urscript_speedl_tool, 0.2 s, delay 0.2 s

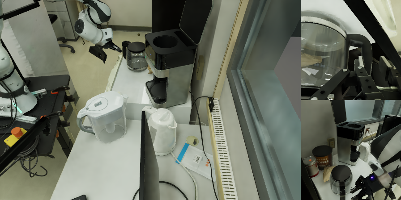R -212 724 1185, 44 73 52, -76 -1 65, 31. Camera 967, 0 71 70, 100 0 0

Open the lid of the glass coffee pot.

speedl(in_tool([0.001, -0.001, -0.002, 0.00, 0.00, 0.00]), a=5)
rq_move(168)
